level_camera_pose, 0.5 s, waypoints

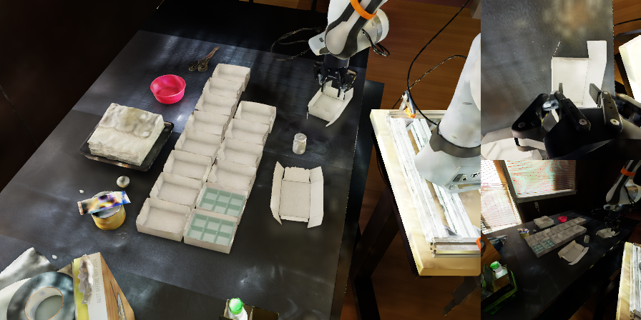R 303 850 1034, 5 100 -1, 85 -4 -52, 53. Camera 916, 0 76 65, 100 0 0
R576712509505600499585496448053

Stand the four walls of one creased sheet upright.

R586710499500600500585499447055
